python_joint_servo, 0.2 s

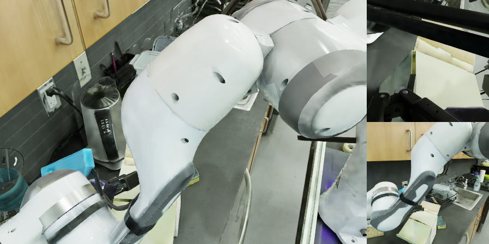R joints 38 47 -4 -88 -40 86 -72, 523 155 188, -10 -87 -48, -81 -21 55, 89. Camera 241 528 801, 26 -67 -69, -93 -36 0
arm.servo_j([0.670, 0.825, -0.067, -1.539, -0.690, 1.497, -1.254])
arm.gripper.move(0.089)

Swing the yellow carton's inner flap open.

arm.servo_j([0.672, 0.795, -0.066, -1.573, -0.697, 1.499, -1.251])
